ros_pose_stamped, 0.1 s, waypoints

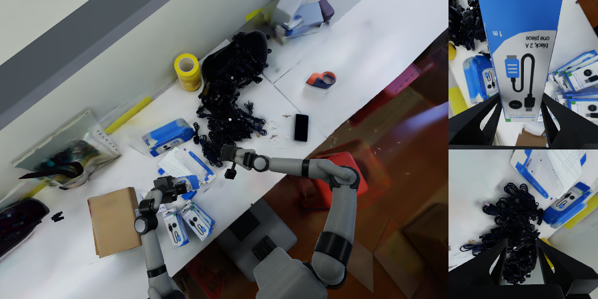R 501 -191 179, 44 7 -89, 69 60 39, 52. L 539 88 225, -2 -44 -90, -86 47 -20, 61. Camera 392 -71 1295, 11 -10 -99, -66 -75 0
right_pose: {position: {x: 0.5013, y: -0.1910, z: 0.1795}, orientation: {x: 0.425, y: 0.875, z: 0.133, w: 0.188}}
right_gripper: {position: 0.0523}
left_pose: {position: {x: 0.5391, y: 0.0877, z: 0.2250}, orientation: {x: 0.480, y: -0.848, z: 0.189, w: 0.120}}
left_gripper: {position: 0.0612}

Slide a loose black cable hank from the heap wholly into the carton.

right_pose: {position: {x: 0.5283, y: -0.1682, z: 0.1545}, orientation: {x: 0.263, y: 0.945, z: 0.020, w: 0.192}}
right_gripper: {position: 0.0604}
left_pose: {position: {x: 0.5336, y: 0.0846, z: 0.2170}, orientation: {x: 0.427, y: -0.896, z: 0.109, w: 0.051}}
left_gripper: {position: 0.0457}
